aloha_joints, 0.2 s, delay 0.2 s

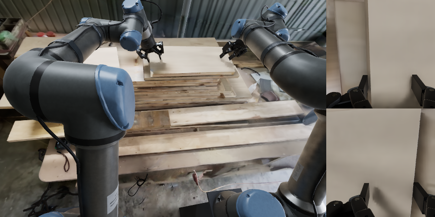R joints -98 -126 -66 -71 111 -11, 746 -452 295, 17 34 -92, 9 -94 -33, 62. L joints -100 -126 -68 -62 73 -12, 738 -33 289, 17 -33 -93, -4 -94 33, 62. Camera 25 43 849, 55 -13 -82, -10 -99 9
[-1.737, -2.194, -1.191, -1.089, 1.272, -0.208, 0.71, -1.719, -2.194, -1.151, -1.245, 1.944, -0.193, 0.71]

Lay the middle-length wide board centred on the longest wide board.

[-1.721, -2.179, -1.206, -1.090, 1.258, -0.188, 0.70, -1.734, -2.201, -1.132, -1.266, 1.955, -0.213, 0.70]
